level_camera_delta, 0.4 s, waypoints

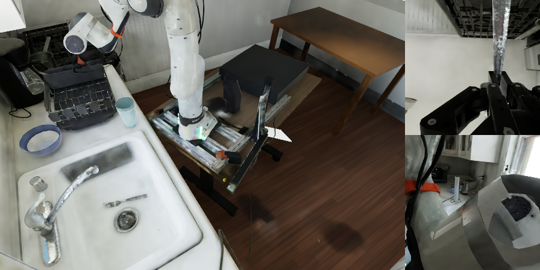R -653 569 1189, -41 35 84, -89 6 -46, 10. Camera 864, 0 74 67, 100 0 0

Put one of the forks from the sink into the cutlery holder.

R480510525498503507490
